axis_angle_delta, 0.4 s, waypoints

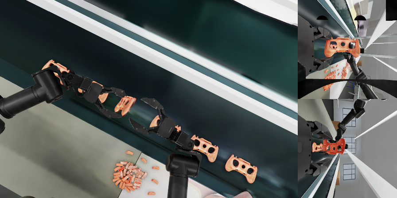R 484 11 193, -7 98 17, 100 7 -2, 86. L 461 53 135, 17 -93 -31, -99 -17 -1, 69. Camera 445 -85 1050, 12 8 -99, 58 -81 0

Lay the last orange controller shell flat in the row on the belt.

right position: 0.7 -5.8 -0.6; rotation: -0.59 0.16 -0.79 0.6; gripper: 8.6
left position: -0.1 1.7 -1.8; rotation: 0.99 0.14 -0.02 17.4; gripper: 3.6
